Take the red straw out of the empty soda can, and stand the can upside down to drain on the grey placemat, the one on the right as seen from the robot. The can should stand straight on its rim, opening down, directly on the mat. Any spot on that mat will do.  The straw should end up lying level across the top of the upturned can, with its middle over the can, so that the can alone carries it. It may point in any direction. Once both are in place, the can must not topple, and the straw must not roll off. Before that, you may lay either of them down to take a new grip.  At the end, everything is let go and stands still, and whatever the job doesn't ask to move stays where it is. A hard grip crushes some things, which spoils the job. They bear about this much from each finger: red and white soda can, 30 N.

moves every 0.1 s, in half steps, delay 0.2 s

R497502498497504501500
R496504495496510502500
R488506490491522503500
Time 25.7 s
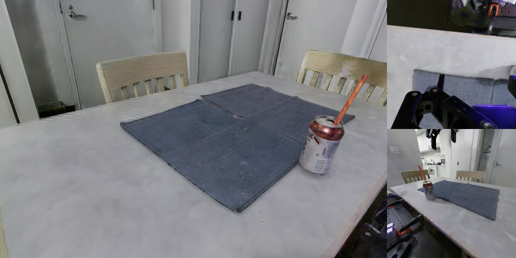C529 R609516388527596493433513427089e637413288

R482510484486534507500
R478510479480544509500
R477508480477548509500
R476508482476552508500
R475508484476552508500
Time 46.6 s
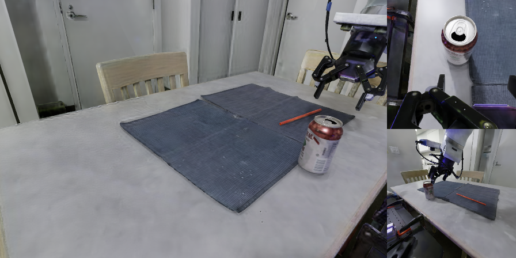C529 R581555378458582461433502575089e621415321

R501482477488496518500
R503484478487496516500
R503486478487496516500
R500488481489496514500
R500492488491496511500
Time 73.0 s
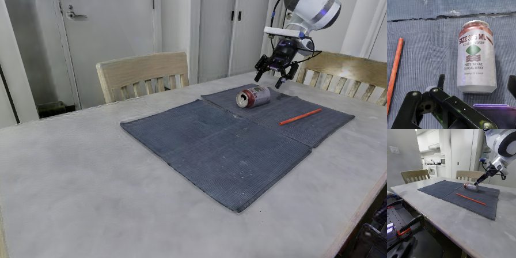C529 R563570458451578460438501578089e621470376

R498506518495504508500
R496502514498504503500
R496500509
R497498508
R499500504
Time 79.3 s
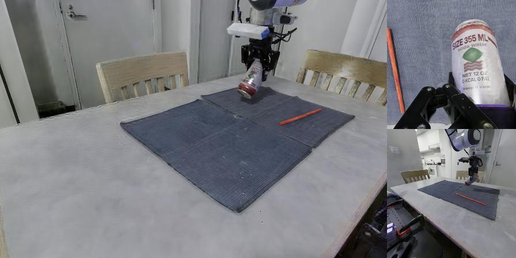C529 R555562456508599505440501580065e596444355

R503506495537498455500
R501508498537498455500
R497510501537496455500
R498514503535496454500
R499520504531498456500
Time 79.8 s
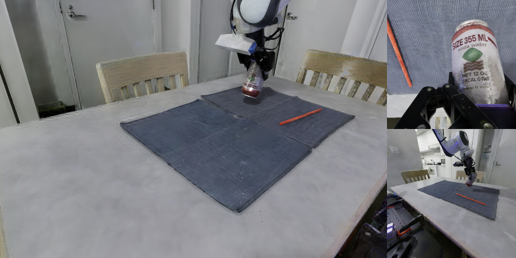C529 R556560455535590526440500580065e585443348

R498522506528498461500
R496528509521498471500
R493528515516498479500
R493526515510498485500
R492524516508496488500
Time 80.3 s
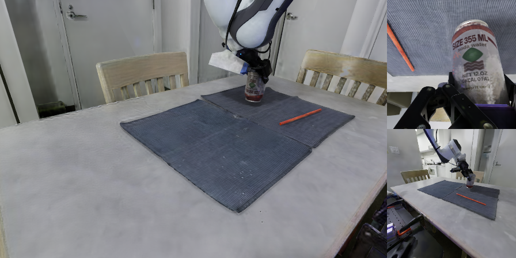C529 R557562453552576538440500580065e576447343

R491526513505496492500
R490526512505496492500
R489526510504496493500
R488526511504496493500
R486522510504496493500
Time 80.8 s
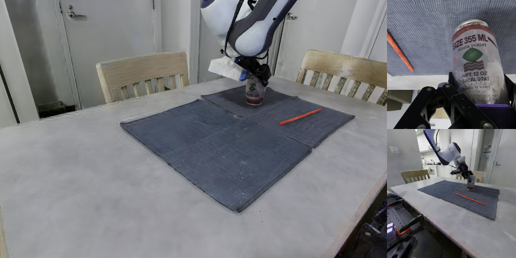C529 R557565454555573540441500581065e573450343

R486520510503496495500
R487516508503496495500
R487514508503496495500
R487514508503496495524
R487514508503496495524
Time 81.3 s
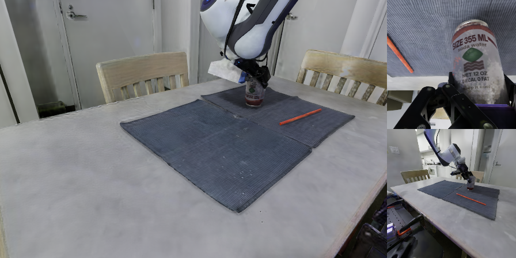C529 R557566454556573540441501581065e573451344

R490516505503496495522
R492514502502498497512
R494508498
hold
hold
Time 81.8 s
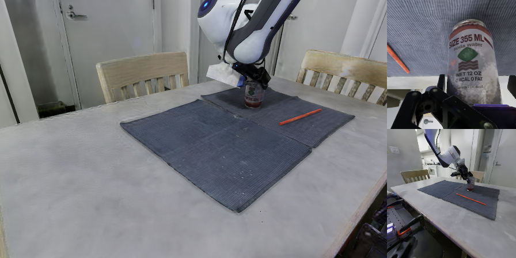C529 R556568455556571543439500580089e572453344

R502496501
hold
hold
hold
hold
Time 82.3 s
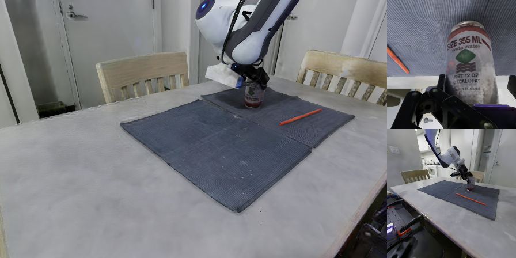C529 R555568455557570543440500580089e571454344

hold
hold
hold
R499498497
R499496497
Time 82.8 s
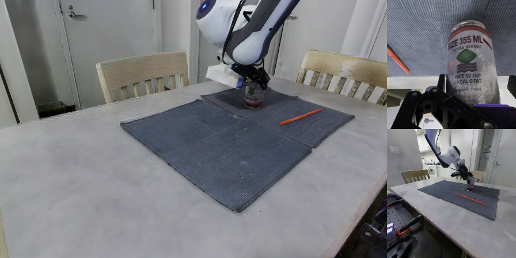C529 R556569456557570543440500580089e572454345

R499496497
hold
hold
hold
R502502497
R502502497
R502502497
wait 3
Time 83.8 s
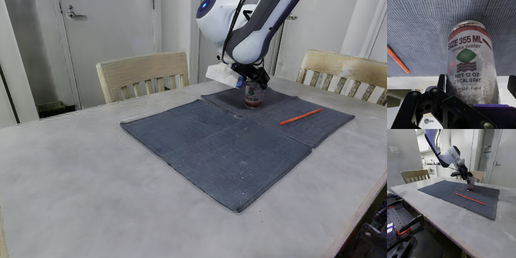C529 R556568455557571542440500580089e572453344

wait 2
R495488492
R493478486
R479450474
R465426465
R455402456
R447390449
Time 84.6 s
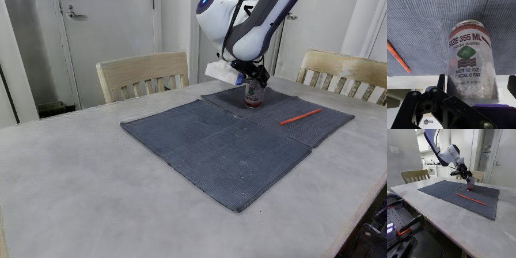C529 R554565454556571543439500580089e573451343

R463404443496500502460
R482422440490502508460
R523462439481504519460
R555492438473506530469
R578516439469506537479
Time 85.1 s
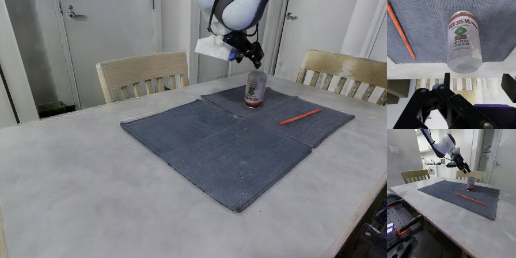C529 R546547447554572543438499579070e576441337

R586528441467504543490
R569524449473504537500
R565524447473504537500
R562524445472504539500
R548522452478502534500
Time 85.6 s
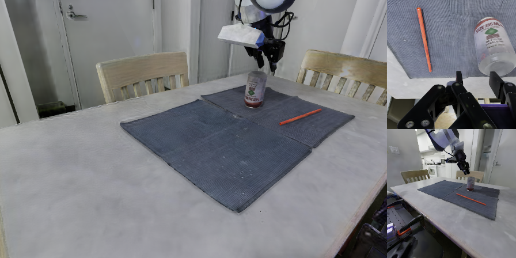C529 R559549439540587529440501580045e590430335

R556522455477504535500
R554522457477504535500
R549520461478504534500
R547518468480504530500
R539514473484504528500
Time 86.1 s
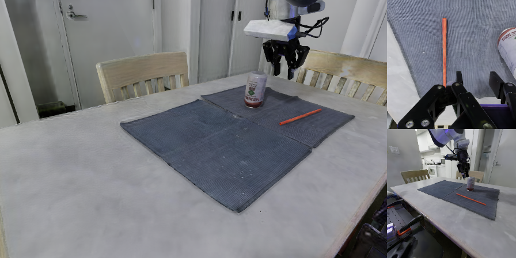C529 R570553431522596515440502580045e601424333

R530512476486504525500
R525512480490506520500
R519510486492506516500
R514508490493506515500
R512508493494506513500
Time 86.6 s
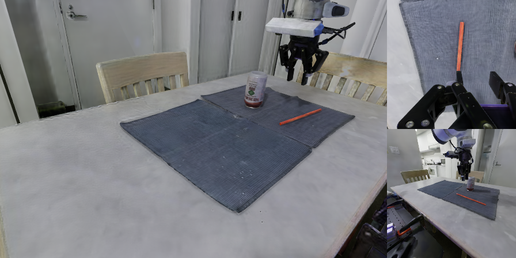C529 R578555426510599505440502580045e607422333

R512506496494506513500
R512508496494506513500
R514508497494506513500
R510506499495506511500
R504504501497506508500
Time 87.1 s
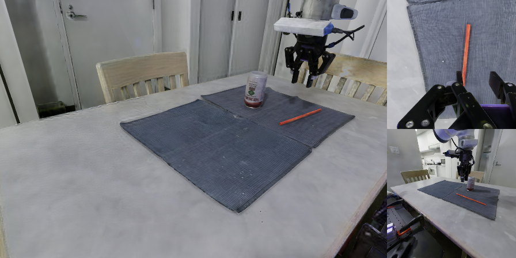C529 R581556424504600501440502580045e609421332

R501502503498506506500
R498502503499506504500
R498502503499506504500
R498502503499506504500
R499502504499504504500
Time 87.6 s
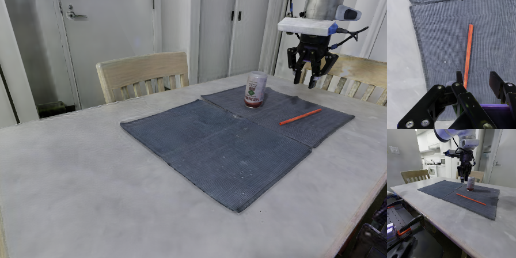C529 R582557424502600500440502580045e610421333

R501502506
R503502507
R502502504
R501502503
hold
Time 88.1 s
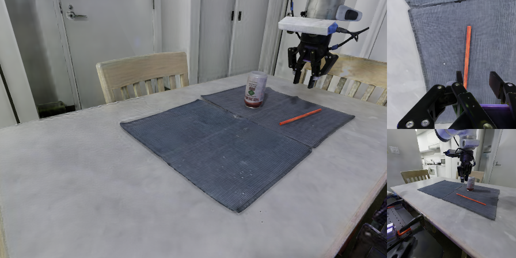C529 R582557424500600499442501581045e610421333

hold
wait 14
R509516508
R517532514
R528558523
R538576530500502500500
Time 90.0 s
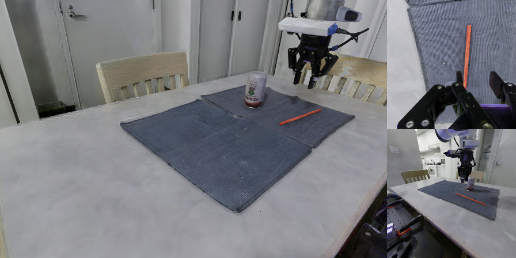C529 R582557424500600500441500581045e610421334

R540582533
R540586533
R533580531
R523570527
R510548518
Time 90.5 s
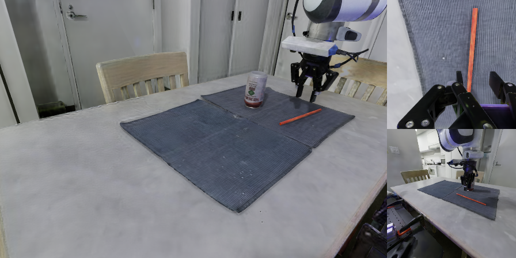C529 R589570428501600500442500582045e607427341

R501540513
R495534508
R492532505
R492530505
R493526503
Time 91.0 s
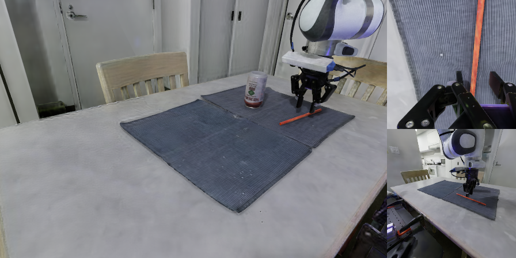C529 R592579430502600500442501582045e604432347

R495518504
R495516504
R495516504
R493520503
R493518503
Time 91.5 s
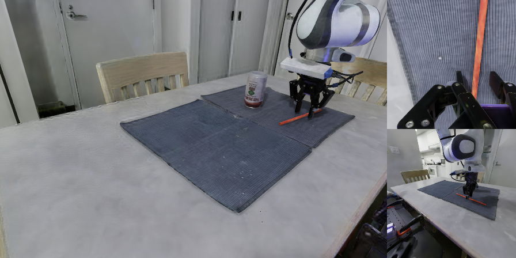C529 R592583430502600500442501582045e603434350

R493514503
R493508503
R493504503
R493502503
R494502501499502504460
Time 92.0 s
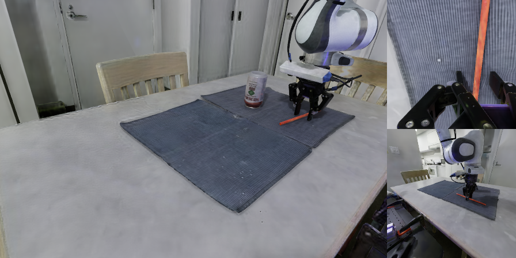C529 R592586430502600500442501581045e603436351

R497502501499502502460
R498502499499502502460
R501502496498500499469
R500504493498500499479
R502504494498500499489
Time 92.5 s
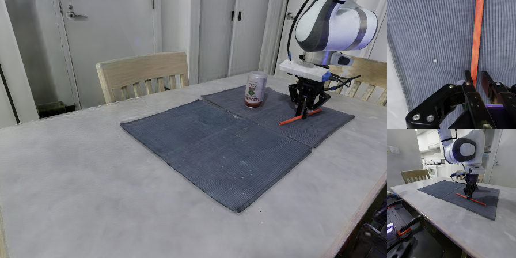C529 R591585431500600500443500582016e604436352

R502504494498500499493
R502504494498500499493
R502504494498500499493
R502504494
R502504494
R502504494
R502504494
R502504494
R502504494
R502504494
R502504494
R502502494
R502502494
R502502494
R502502494
R501488496
R499472494
R495432497
R493392500
R486350510
R483320515
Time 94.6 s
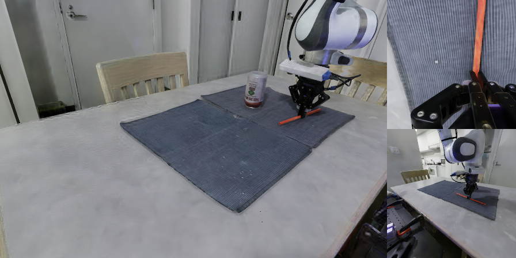C529 R590584431500600499443501582008e605435351

R488354511
R482362512
R477374516
R459398530503504495493
R441416543503504495493
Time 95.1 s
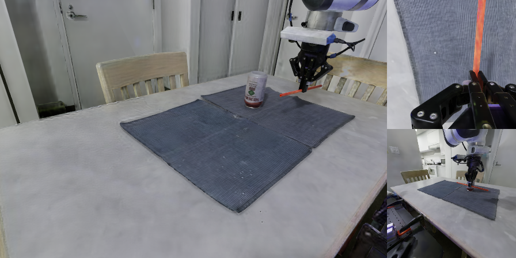C529 R586562433498600498441500581008e608426341

R442438546503504495493
R436460551503504495493
R431478558503504495493
R425488564503504495493
R441492554503504495493
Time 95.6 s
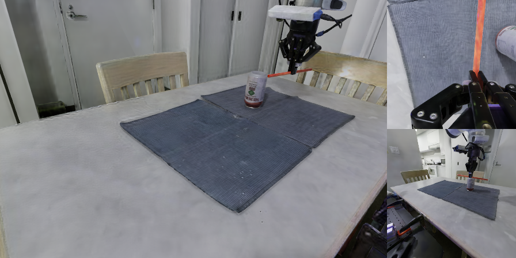C529 R575551437498600498441500581008e606425339

R443492554503504495493
R449488553502504497493
R451484549502506497493
R455482547502506497493
R459482540502506497493
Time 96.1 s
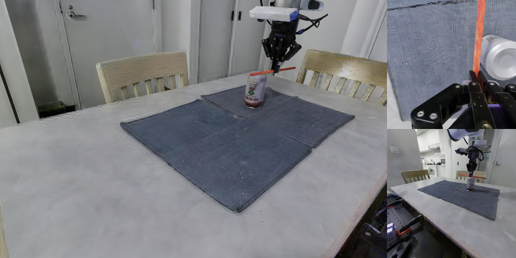C529 R564552444499600498441501581008e601431344

R467482536502504497493
R472482532504504498493
R476482530504506498493
R478480526504506498493
R479480525503506499493
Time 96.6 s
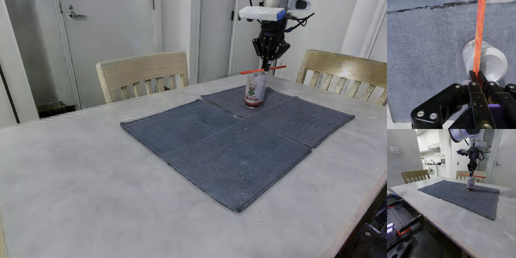C529 R558552448499600498441501581008e598435348

R476480525
R480480523503506499493
R485480519503506499493
R489480517503506499493
R491478513
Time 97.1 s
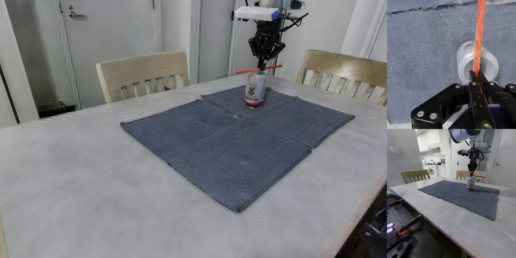C529 R556552450499600498441501581008e597437349

R492478512
R494478513
R495480511
R497486508
R501494503
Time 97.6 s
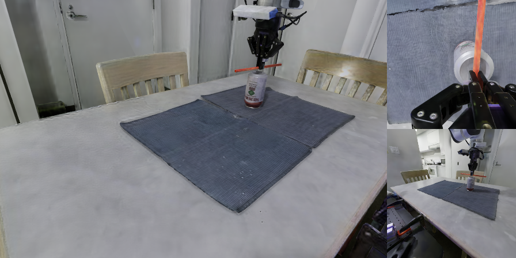C529 R555551451499600499442500582008e596437350

R504498501
R506502499
R507502500
R506502499
R504502498
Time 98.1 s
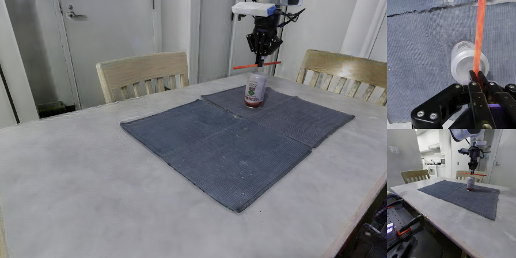C529 R554550452499600499443500582008e596437349

hold
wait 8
R500506500
R498512499
R498514499
R497518501
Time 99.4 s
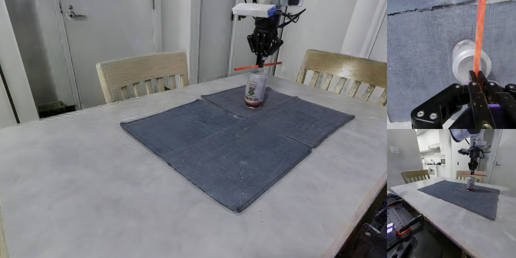C529 R555550452500600499443501582008e596437349

R498520503
R497520505
R496520507
R495520508
R493516507
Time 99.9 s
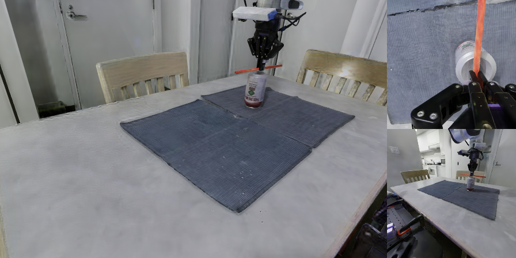C529 R555553451501600499443501582008e596437350

R493512507
R493508507
R493506507
R493506507
R494506506
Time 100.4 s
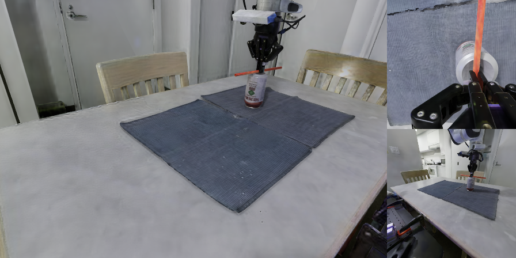C529 R555554451501600499443501582008e595438350

R495504504
R496502502
R496500499
R496502499
hold
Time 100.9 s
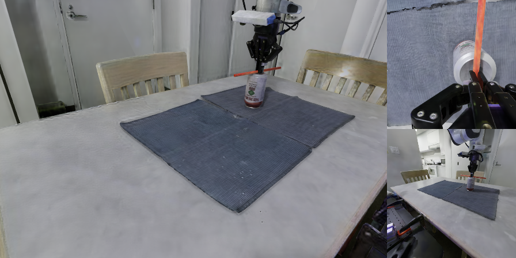C529 R555555452500600500443500582008e595438350

hold
R497500501500500500528
R497500501500500500528
R497500501500500500527
R500500500498500499517
R500500500500500500508
hold
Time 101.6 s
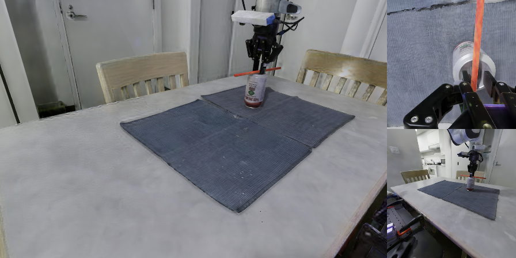C529 R554555452500600500443500582032e595438350

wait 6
R501492503
R501484503
R498458499
R496436495
R491404485
R486378474
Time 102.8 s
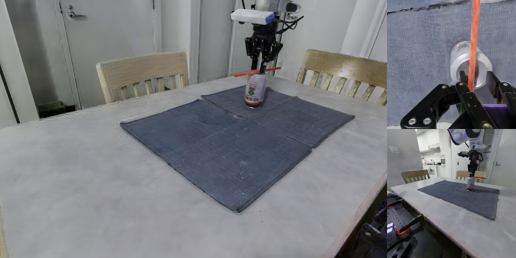C529 R554553453500600501443499582036e595438350

R483362467
R485356464
R492380468496502495500
R503406473497502493500
R512444482498502492500
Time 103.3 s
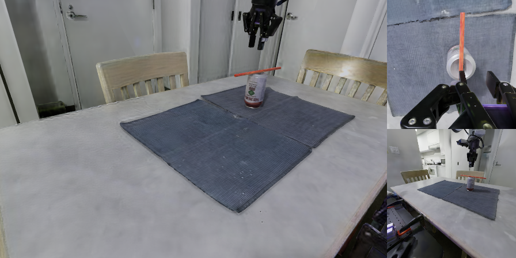C529 R548533451497600501442498582036e597433345

R518472488498500492500
R521490490498500492500
R520494491498500492500
R520494491498500492500
R520494491498500492500
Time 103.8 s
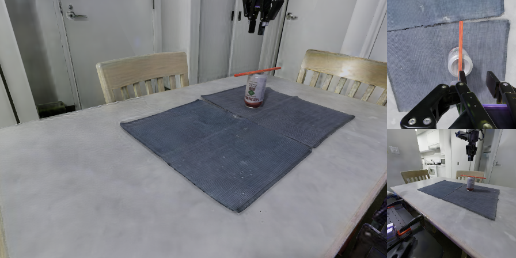C529 R546524449497600500443498582036e598430342

R514494493499502494500
R509492494
R505492496
R502494497
hold
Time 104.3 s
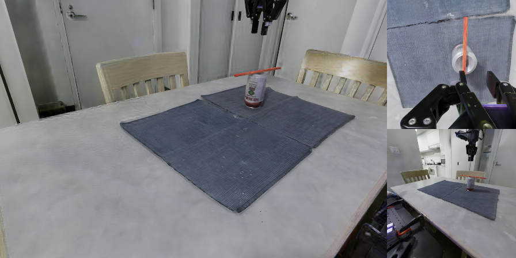C529 R549524448500600499443500582036e598430342

hold
hold
hold
hold
hold
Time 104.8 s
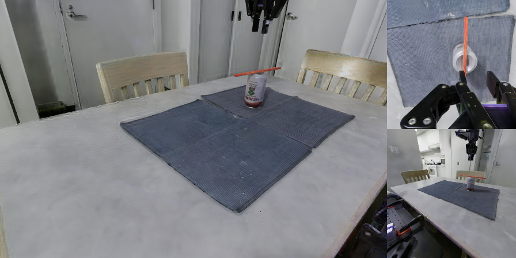C529 R549523448500600499443500582036e599430341

hold
hold
hold
hold
hold
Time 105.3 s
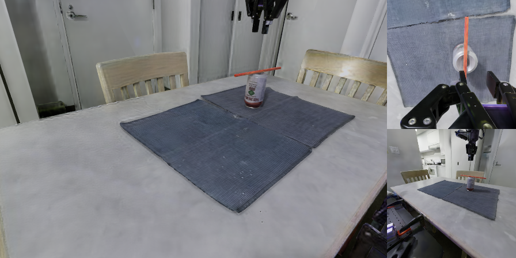C529 R549524448500600499443501582036e599430341

hold
hold
hold
hold
hold
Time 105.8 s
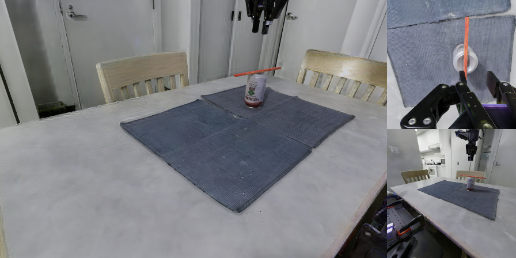C529 R549524448500600499443501582036e599430341

done
